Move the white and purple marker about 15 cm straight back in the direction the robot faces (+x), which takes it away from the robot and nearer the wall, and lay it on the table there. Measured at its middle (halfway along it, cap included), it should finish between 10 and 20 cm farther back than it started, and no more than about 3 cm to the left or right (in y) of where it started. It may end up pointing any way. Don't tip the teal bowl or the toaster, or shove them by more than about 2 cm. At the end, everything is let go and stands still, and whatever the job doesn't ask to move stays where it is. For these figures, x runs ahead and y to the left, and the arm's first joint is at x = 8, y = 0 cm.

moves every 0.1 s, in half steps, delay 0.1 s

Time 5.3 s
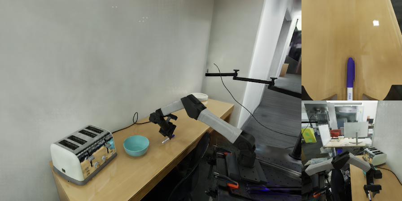C520 R532663491545576546570502429048

R503518503
R503514503
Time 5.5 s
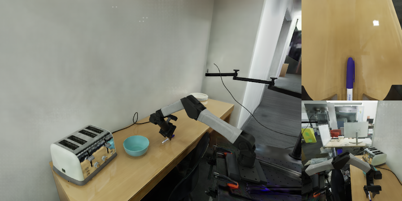C520 R533664491545576546570502429048

R501512501
R501512501
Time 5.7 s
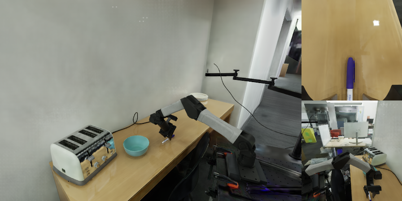C520 R533665491545576546570502429048

R501512501
R503510500
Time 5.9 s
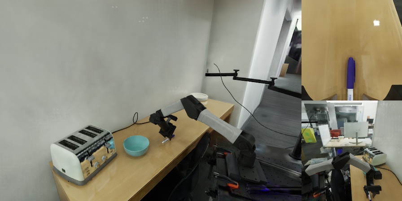C520 R532665491545576547570502429048

R503508500
R503506500
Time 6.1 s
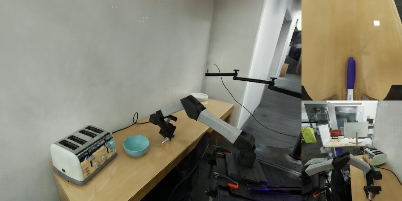C520 R533666491545576547571502429048

hold
hold
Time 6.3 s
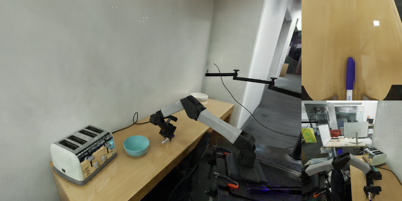C520 R533666491545576546571501429048

hold
hold
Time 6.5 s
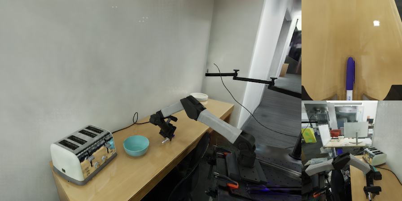C520 R533666491545576546571501429048

R500498500500500500460
R500498500500500500460
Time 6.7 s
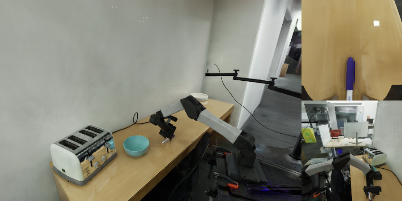C520 R533666491545576546571501429042

R500498500500500500465
R500498500500500500487
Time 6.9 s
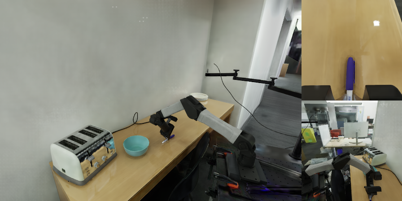C520 R533666491545576547571501429011

R500498500500500500493
R500498500500500500493
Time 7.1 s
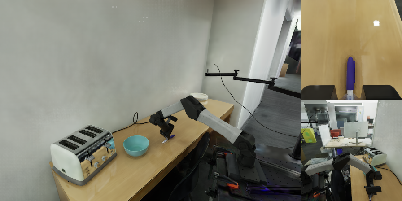C520 R533666491545576547571501429008

R500498500500500500493
R497488500500498500493
R496478502500494500493
R486464506501480501493
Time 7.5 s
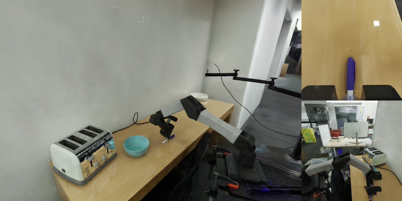C520 R533666491545576547571501430008

R475448510503466506493
R457440518505454510493
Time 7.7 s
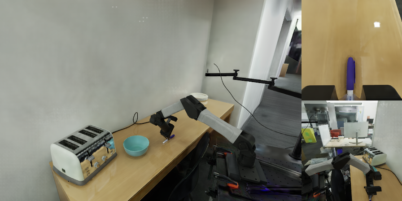C520 R534666490544576548574499433008

R432430530508446515493
R406426544511442524493
